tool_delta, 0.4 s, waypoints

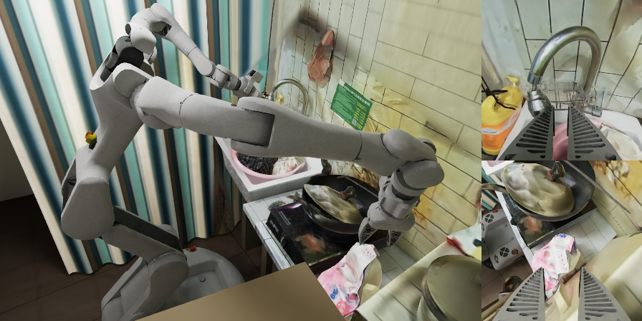R 369 715 656, 3 97 26, 99 0 -12, 65. L 155 717 1530, 72 57 40, 49 0 -87, 24. Base. Camera 1021, 0 56 83, 100 0 0

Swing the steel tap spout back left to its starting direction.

R500500500500500500501 L499498500500500500499 B500500500
